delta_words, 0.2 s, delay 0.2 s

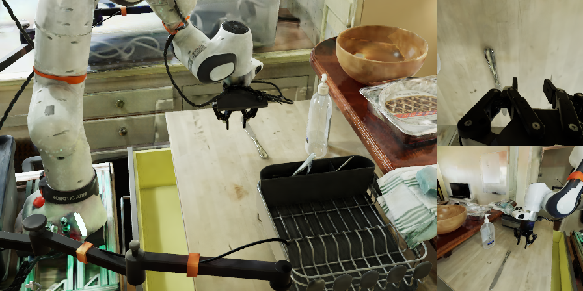R 51 883 1353, 2 98 18, -100 4 -8, 42. Camera 1007, 0 58 82, 100 0 0

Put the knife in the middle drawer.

R right 89 down 54 away 15 tipaway 2 ccw 9 tipleft 3 close 1
